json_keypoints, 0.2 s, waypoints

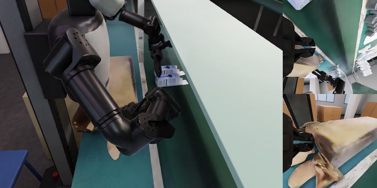R 115 -1 92, -56 50 -66, 61 -28 -74, 0. L 361 302 149, 1 -78 -62, -47 -55 69, 3. Camera 181 -809 818, 6 81 -58, 100 -7 0
{"right": {"points": [182.9, -60.8, 170.7, 109.1, 1.7, 98.9, 121.4, -3.9, 84.2]}, "left": {"points": [360.8, 395.8, 223.5, 356.1, 295.6, 156.7, 366.9, 308.0, 141.1]}}

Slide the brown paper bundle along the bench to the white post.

{"right": {"points": [183.2, -41.4, 185.3, 109.1, 26.9, 119.3, 122.3, 21.5, 102.5]}, "left": {"points": [360.8, 396.0, 223.5, 355.9, 295.5, 157.0, 366.9, 308.4, 140.9]}}
